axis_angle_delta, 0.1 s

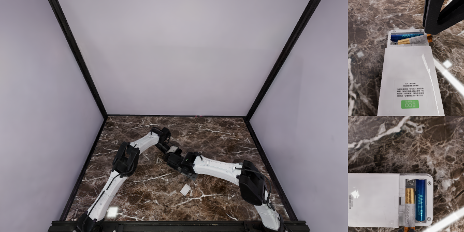R 276 -55 46, 37 -19 -91, -53 -85 -4, 4. L 352 11 16, -46 -73 -51, -84 54 -1, 54. Camera -88 60 874, 69 -2 -72, -1 -100 3

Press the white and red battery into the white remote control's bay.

right position: -0.3 -0.3 -1.9; rotation: -0.90 0.44 0.00 2.6; gripper: 0.3
left position: 0.0 0.0 0.0; rotation: 0.86 0.20 0.48 0.1; gripper: 4.4
